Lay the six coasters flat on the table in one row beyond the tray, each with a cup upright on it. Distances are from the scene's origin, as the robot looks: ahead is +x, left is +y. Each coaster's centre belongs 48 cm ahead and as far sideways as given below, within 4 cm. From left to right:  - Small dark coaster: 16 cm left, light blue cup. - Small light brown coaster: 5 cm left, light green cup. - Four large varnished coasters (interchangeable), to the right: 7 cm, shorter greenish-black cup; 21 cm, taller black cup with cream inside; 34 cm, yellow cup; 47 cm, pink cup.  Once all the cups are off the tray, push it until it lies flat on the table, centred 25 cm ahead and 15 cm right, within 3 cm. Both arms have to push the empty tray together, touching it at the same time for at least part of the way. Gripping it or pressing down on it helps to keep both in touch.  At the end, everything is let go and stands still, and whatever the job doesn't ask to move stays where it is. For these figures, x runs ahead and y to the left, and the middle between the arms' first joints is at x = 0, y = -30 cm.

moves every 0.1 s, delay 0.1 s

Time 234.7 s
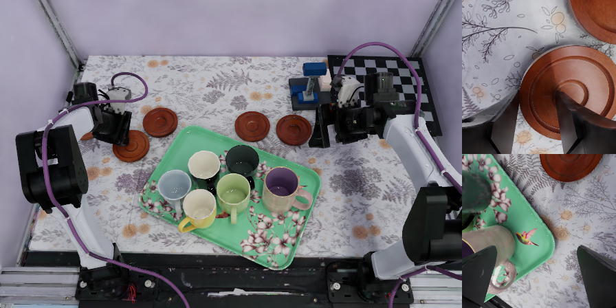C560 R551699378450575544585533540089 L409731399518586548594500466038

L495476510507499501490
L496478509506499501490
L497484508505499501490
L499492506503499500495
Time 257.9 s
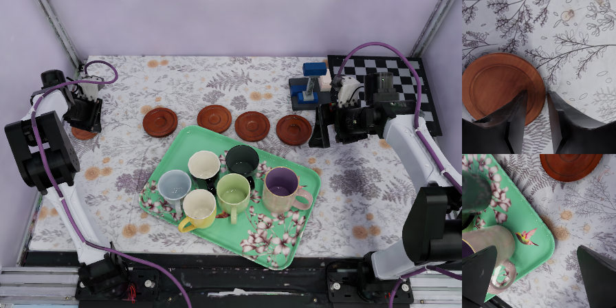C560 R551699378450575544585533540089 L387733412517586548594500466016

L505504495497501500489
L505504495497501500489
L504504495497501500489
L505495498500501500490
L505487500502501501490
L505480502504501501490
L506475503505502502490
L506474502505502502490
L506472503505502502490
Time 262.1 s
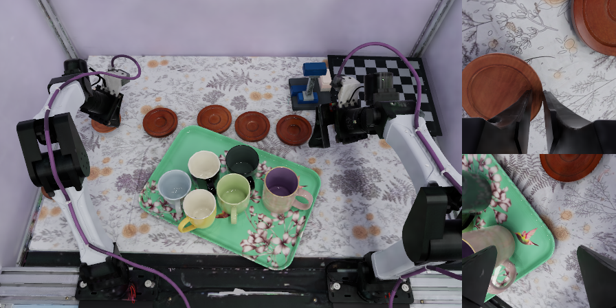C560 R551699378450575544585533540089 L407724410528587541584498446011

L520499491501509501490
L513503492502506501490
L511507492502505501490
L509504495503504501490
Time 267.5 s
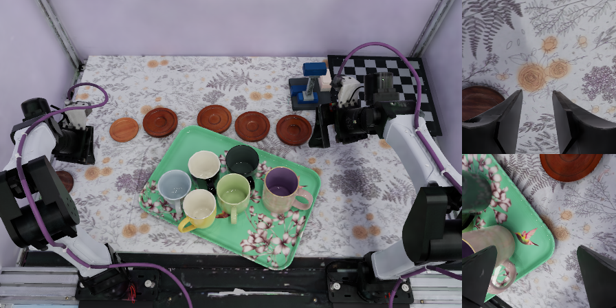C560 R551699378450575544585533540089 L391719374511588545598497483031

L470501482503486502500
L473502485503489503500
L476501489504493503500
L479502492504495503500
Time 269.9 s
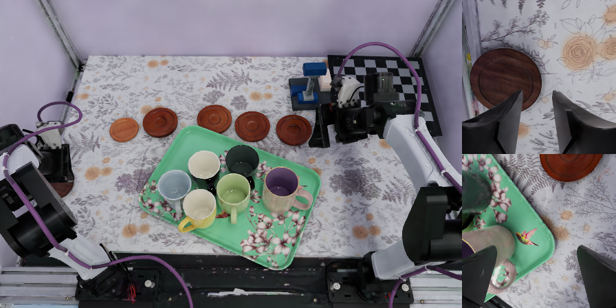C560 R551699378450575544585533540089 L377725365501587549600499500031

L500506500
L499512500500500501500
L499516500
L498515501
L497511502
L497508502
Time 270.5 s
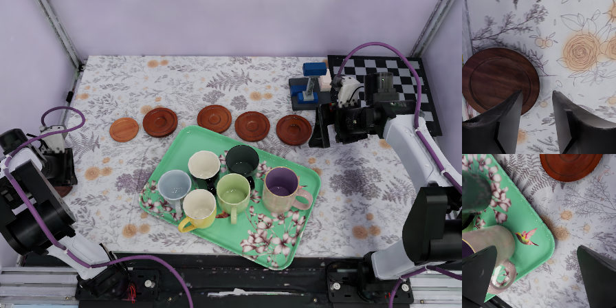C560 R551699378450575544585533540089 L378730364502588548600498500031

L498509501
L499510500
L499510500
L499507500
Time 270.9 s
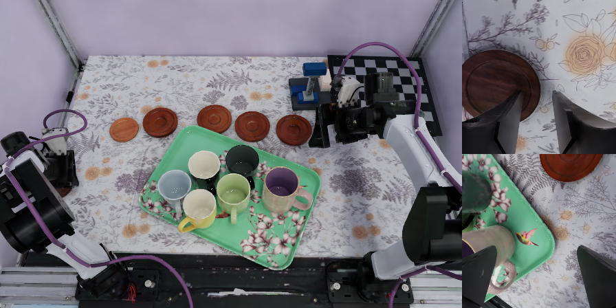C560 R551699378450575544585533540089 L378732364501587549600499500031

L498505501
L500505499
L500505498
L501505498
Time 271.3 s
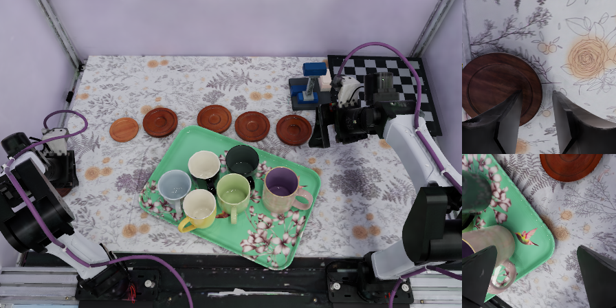C560 R551699378450575544585533540089 L377733365500587550600500500031

L501504497
L501504497
L501504497
L501504497
L501504497
L501504497
L501504497
L501504497
L501504497
L501504497498500499468
L501504497498500499468
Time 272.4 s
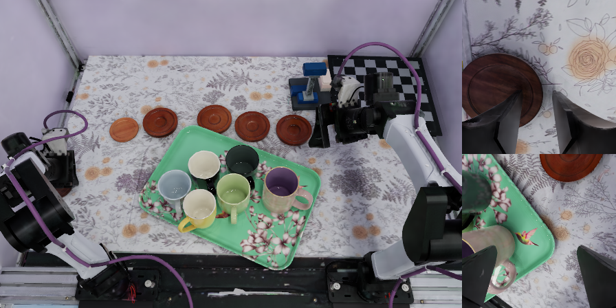C560 R551699378450575544585533540089 L377733365500586551600501500026

L504504496497500498480
L504502494497499498489
L504502494497499498489
L504502494497499498489
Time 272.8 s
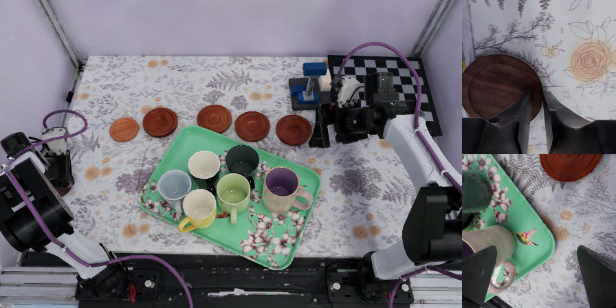C560 R551699378450575544585533540089 L377733366500586551600501499011

L505494499500501500490
L507485503503502502490
L508479505504503504490
L509473507506503505490
L507472509506503505490
L502471512507502506490
L498475511507501506490
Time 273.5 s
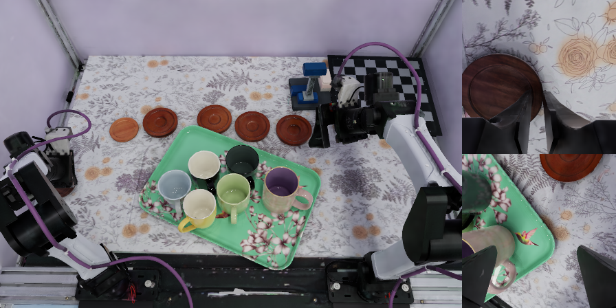C560 R551699378450575544585533540089 L380731365501586552600501497011

L497478510506501505490
L496479510506501505490
L496479510506501505490
L496479510506500505490
L496479510506500505490
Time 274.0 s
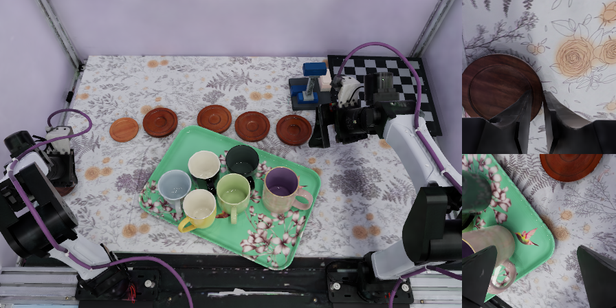C560 R551699378450575544585533540089 L380730365501585552600501496011

L496480509506500505490
L495485508504500504490
L495492505502500502490
L496497504
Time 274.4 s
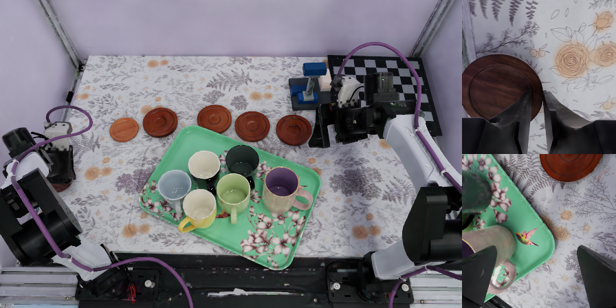C560 R551699378450575544585533540089 L380726367498583556600505495011

L496497504
L497499503
L498500502
L499502500
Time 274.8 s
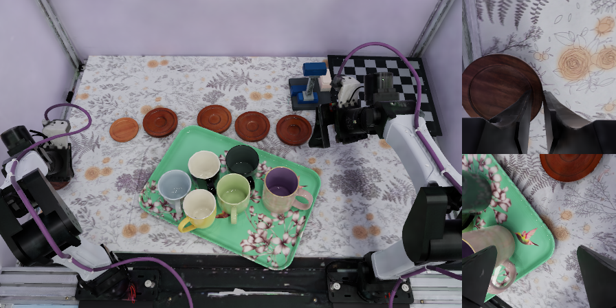C560 R551699378450575544585533540089 L379725368497582557600506496011

L500503500
L500503499
L500503499
L500502499
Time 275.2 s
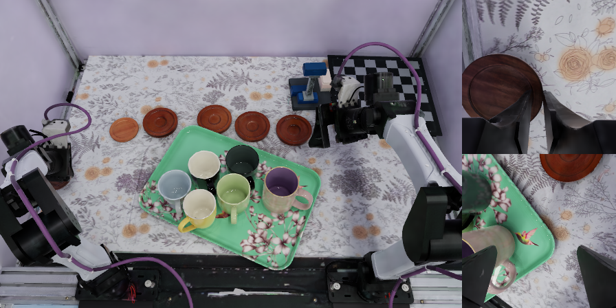C560 R551699378450575544585533540089 L379725368497583556600506496011

hold
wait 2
L504492502498493499490
L509484504496486497490
L516480516497482497490
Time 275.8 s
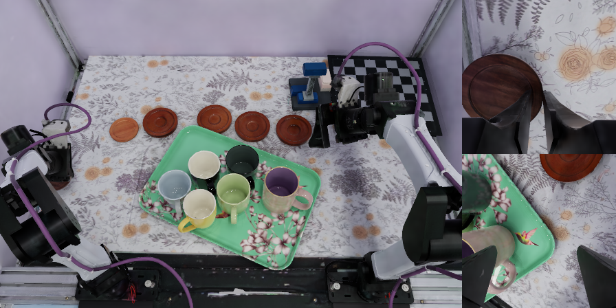C560 R551699378450575544585533540089 L379724368497583555600506498011

L521480526498480498490
L523483530499479499490
L515490520499483499490
L508497523498483498490
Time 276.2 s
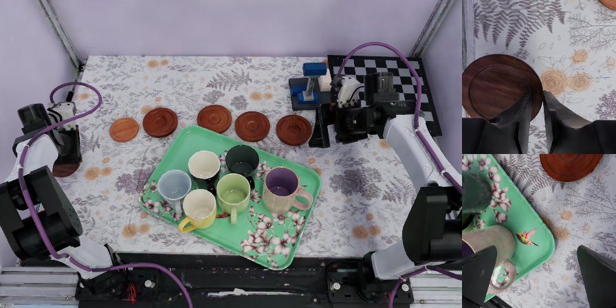C560 R551699378450575544585533540089 L386718377491584554599505509011

L504501527497484497490
L504501537497484498490
L507500532498488498490
L504500531498487498490
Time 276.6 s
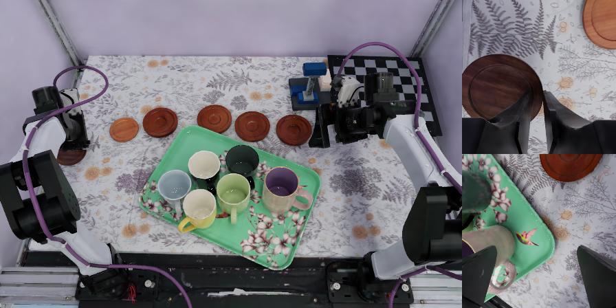C560 R551699378450575544585533540089 L388718388486585550598504521011

L498500531498484498490
L495499539498483499490
L496501531499485499490
L499505529499486499490
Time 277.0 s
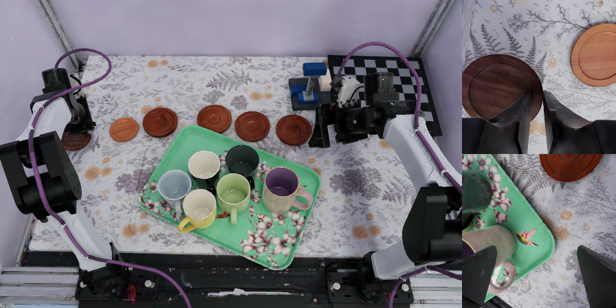C560 R551699378450575544585533540089 L388717400482586548595502531011

L499509529499485499490
L496511536499485499490
L498511531499487499490
L501515520499489499490
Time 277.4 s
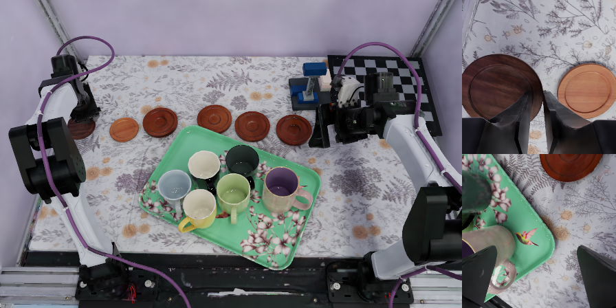C560 R551699378450575544585533540089 L388720412478586546591501541011

L502517511499491500490
L502517509500493501490
L501516511500495501490
L500511511502496501490
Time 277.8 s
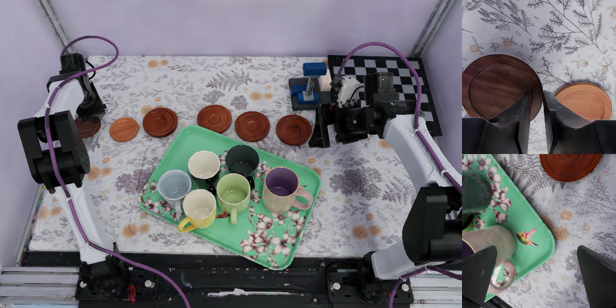C560 R551699378450575544585533540089 L389727415477588541588501547011

L499506511503496502490
L499504509503497502490
L500505508503497502490
L500508507502498502490
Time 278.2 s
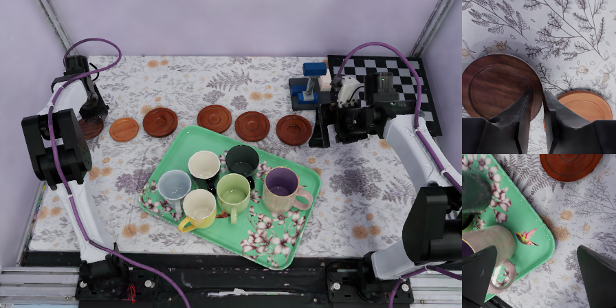C560 R551699378450575544585533540089 L389729417477588541587500548011

L501509506502498502490
L501509505502498502490
L500506504502498502490
L500506502
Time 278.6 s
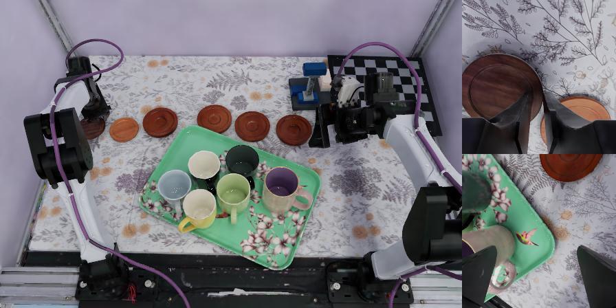C560 R551699378450575544585533540089 L390730418477588542588500548011

L499506500
L499506499
L499507499
L499507498
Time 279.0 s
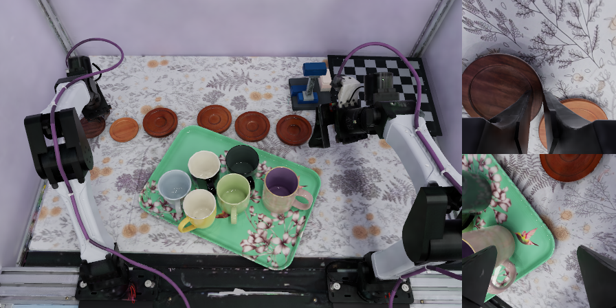C560 R551699378450575544585533540089 L390730419476587543587500549011

L500507498
L501506497
L501504498
hold
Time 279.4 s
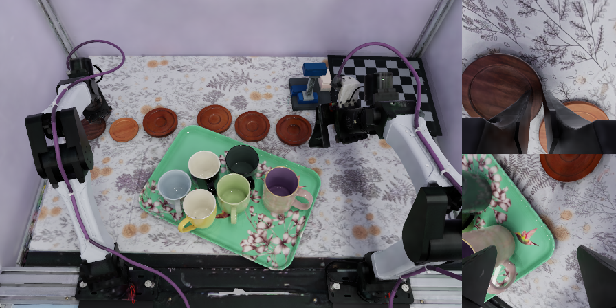C560 R551699378450575544585533540089 L390732419475587543587501550011

hold
hold
hold
L500499500499500500525
L500499500499500500525
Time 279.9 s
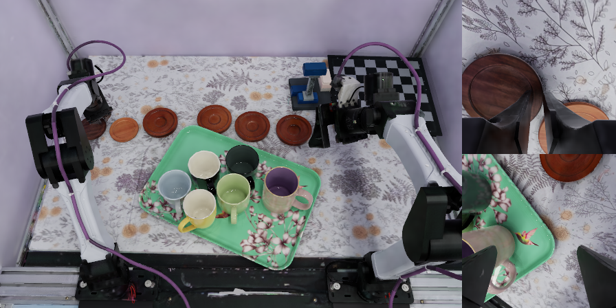C560 R551699378450575544585533540089 L390732419474587543587501550012

L500499500499500500523
hold
hold
hold
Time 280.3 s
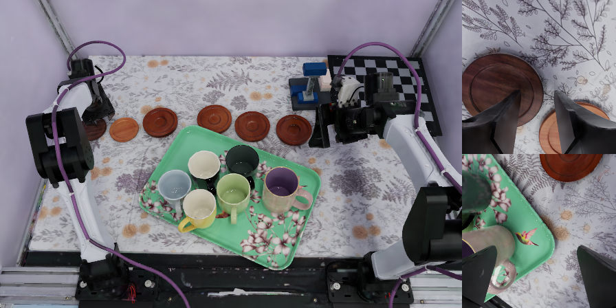C560 R551699378450575544585533540089 L390732418474587542586501550035

L500497501
L500487498
L501478494
L508460495503504500500
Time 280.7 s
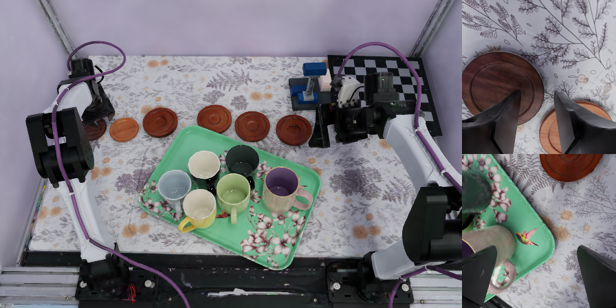C560 R551699378450575544585533540089 L390733418474588541587502550035

L515440498506507501500
L525432496509512501500
L533432493510516501500
L537444486508518501500
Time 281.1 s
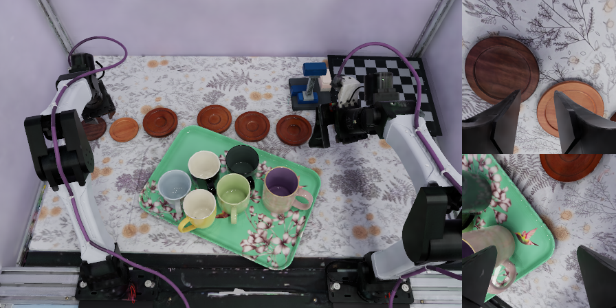C560 R551699378450575544585533540089 L394723416476587543589502546035

L540464476504519500500
L541480470500520499500
L539485470499520499500
L540483471501520499500
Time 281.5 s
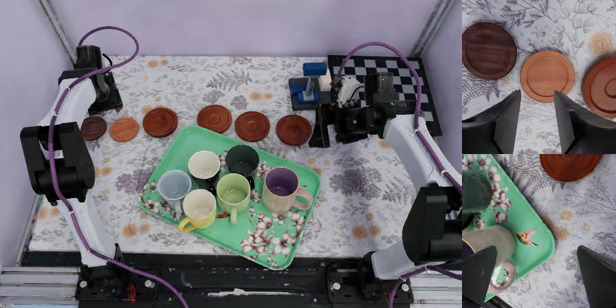C560 R551699378450575544585533540089 L405712411482585550595502532035

L541479472503521499500
L541479473504520498500
L541479474505521498500
L541482474504521498500
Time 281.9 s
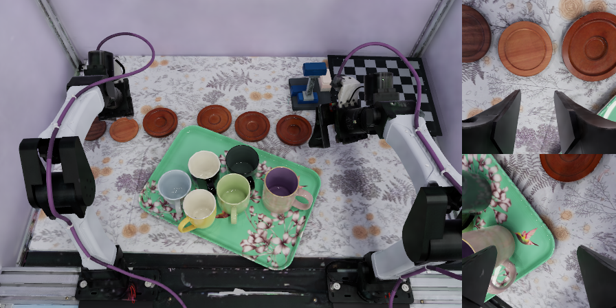C560 R551699378450575544585533540089 L418707403491584553599501514035

L539485473504520498500
L541485474504520498500
L541485472504520497500
L539486473504520497500
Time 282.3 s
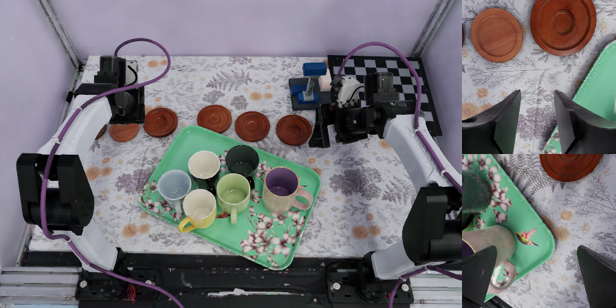C560 R551699378450575544585533540089 L428704397500583555600501499035

L540486472504520497500
L541487471503520497500
L539488471503519497500
L540489470503520497500
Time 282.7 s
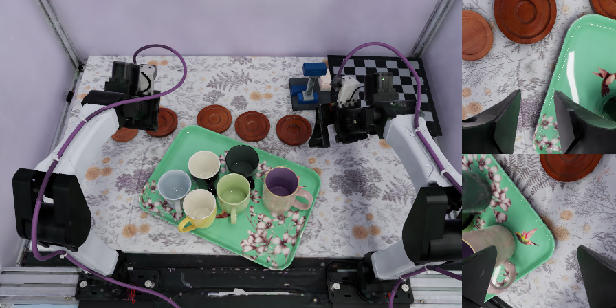C560 R551699378450575544585533540089 L440700390510581557598500482035

L539489469503520497500
L537490470502519497500
L538491470502518497500
L537492470502516497500
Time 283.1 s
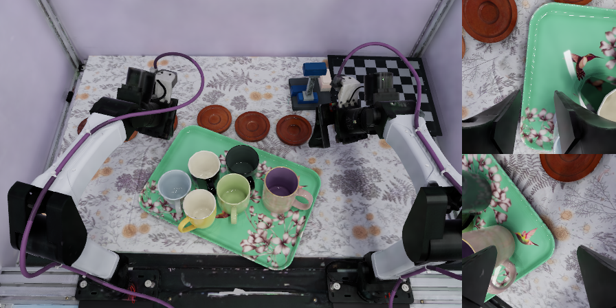C560 R551699378450575544585533540089 L451696383521580557594500466035

L534494471501514497500
L530496474501511497500
L524498478501507497500
L519500481500504497500
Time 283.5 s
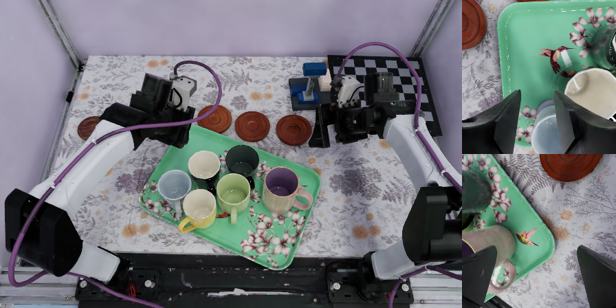C560 R551699378450575544585533540089 L462694377529578555589500453035

L515501484500502498500
L510500488
L505503491
L501505493
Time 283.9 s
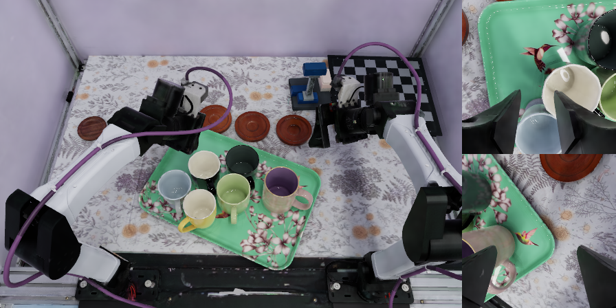C560 R551699378450575544585533540089 L468694373532579553587499450035

L500508493
L501508494
L503506496502501497500
L503502498503501497500
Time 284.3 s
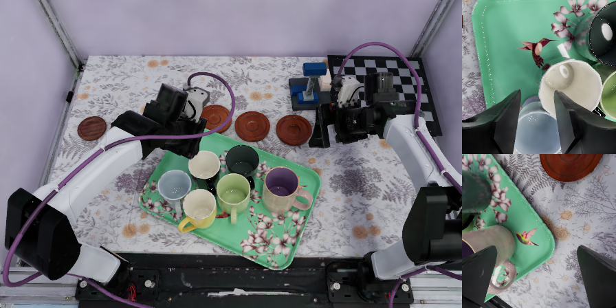C560 R551699378450575544585533540089 L468697371530580551587499451035

L502498500504501496500
L502497500504501496500
L502497499503501497500
L502496499503501497500
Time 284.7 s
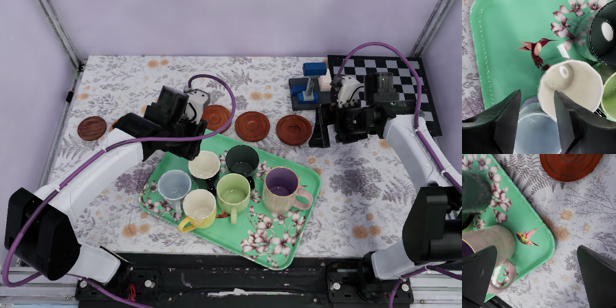C560 R551699378450575544585533540089 L468698371530580552587499451035

L502496499503501497500
L501497499503501497500
L501498499
hold
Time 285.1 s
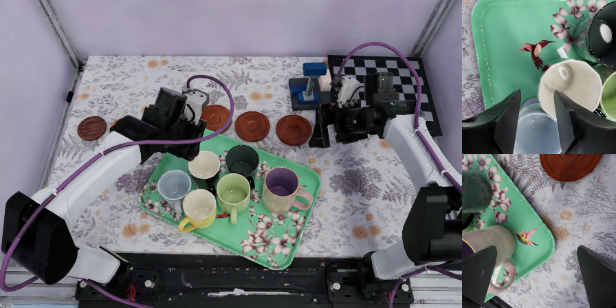C560 R551699378450575544585533540089 L468698371531578554587499451035

hold
hold
hold
L501502499
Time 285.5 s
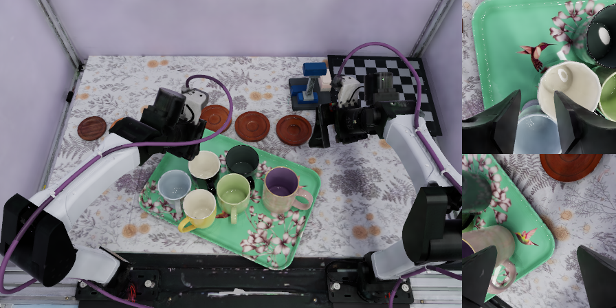C560 R551699378450575544585533540089 L468697371532577555587499450035

hold
hold
hold
L501509502500500500500
L504517503502500499500
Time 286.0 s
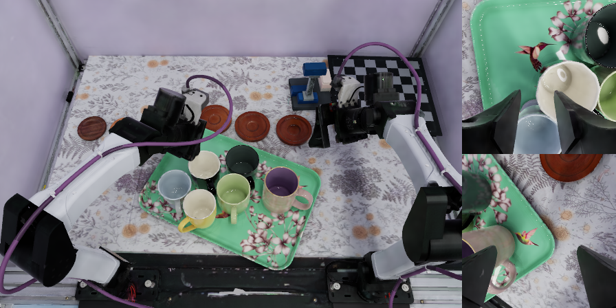C560 R551699378450575544585533540089 L469697371533577554587498450035

L503524502
L503523502501500500500
L503516503
L504511504
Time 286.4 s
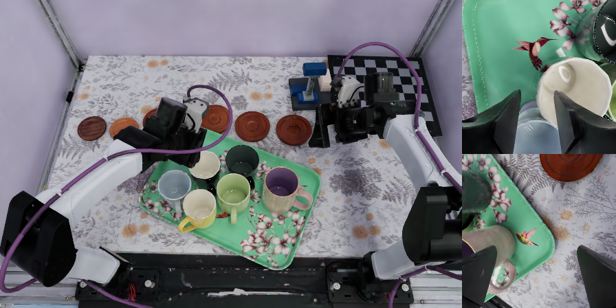C560 R551699378450575544585533540089 L468704370533578554587498450035

L503511503501500500500
L502511502
L503509502
L502512501499500501500
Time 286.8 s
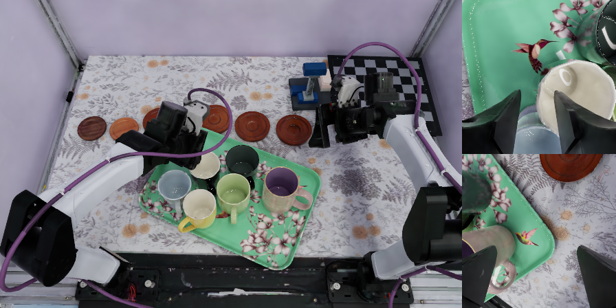C560 R551699378450575544585533540089 L468707371533577555587498450035

L501514500
L501513501
L501510501
L501506501
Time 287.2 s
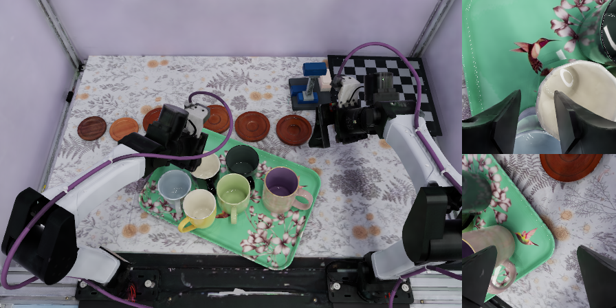C560 R551699378450575544585533540089 L468710370533577554586498450035

L502504501
L501504501
L501504500
L500503500
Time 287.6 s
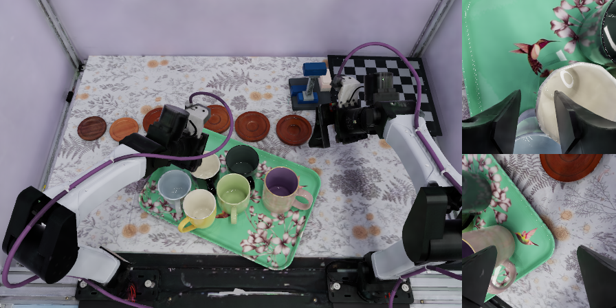C560 R551699378450575544585533540089 L469710371533577554586498450035

hold
hold
hold
L499500500500499500465
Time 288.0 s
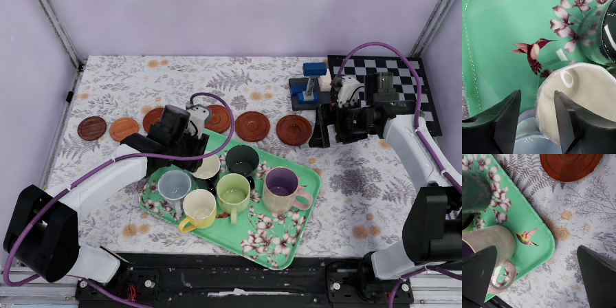C560 R551699378450575544585533540089 L469711371533578554586498450035

L499500500500499500465
L500500500500499500477
L500500500500500500494
L500500500500500500494
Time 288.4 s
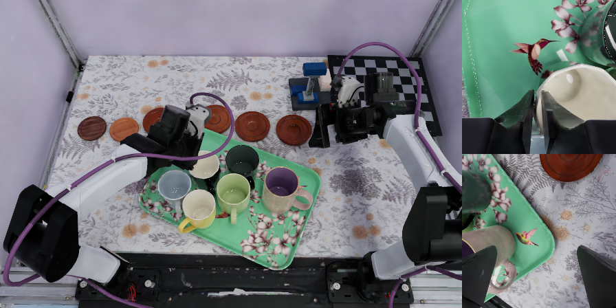C560 R551699378450575544585533540089 L469711371532578554587498450007

L500500499500500500494
L498492504
L496485508499501500494
L493479512
L493473515
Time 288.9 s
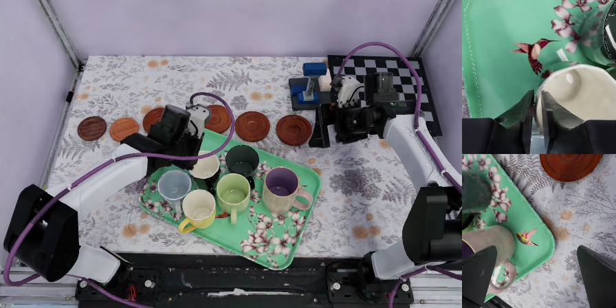C560 R551699378450575544585533540089 L468711371532579553587498450007

L494472515
L498472514503502497494
L502476510503503497494
L504479508503503496494
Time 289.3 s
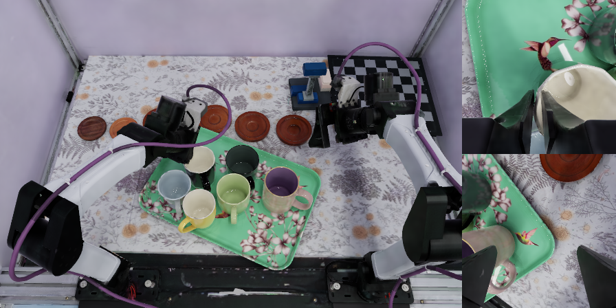C560 R551699378450575544585533540089 L465709373530581551587499451007

L504480509504503496494
L504480509504502496494
L504480509504502496494
L504480509504502496494
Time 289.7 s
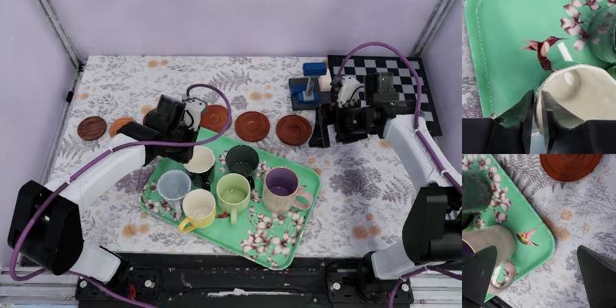C560 R551699378450575544585533540089 L465708373530581550587498451007

L504482508504502497494
L503486506504501497494
L503491503503501498494
L502495501
